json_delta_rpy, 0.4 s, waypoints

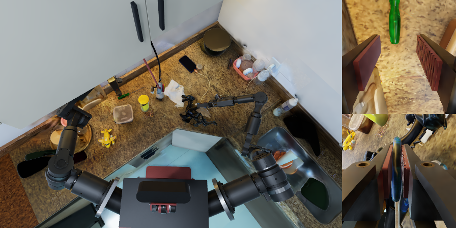R 476 -198 126, 4 87 -50, 56 -43 -70, 9. L 565 341 111, 0 0 -100, -87 -50 0, 43. Camera -2 -18 1294, 33 0 -94, 2 -100 0

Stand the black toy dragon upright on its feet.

{"right": {"position": {"x": -9.6, "y": 3.1, "z": 23.4}, "rotation": {"roll": -1.6, "pitch": -17.6, "yaw": 7.8}, "grip": 0.00}, "left": {"position": {"x": -1.2, "y": 1.4, "z": -1.9}, "rotation": {"roll": -0.1, "pitch": 0.0, "yaw": 0.2}, "grip": 0.51}}
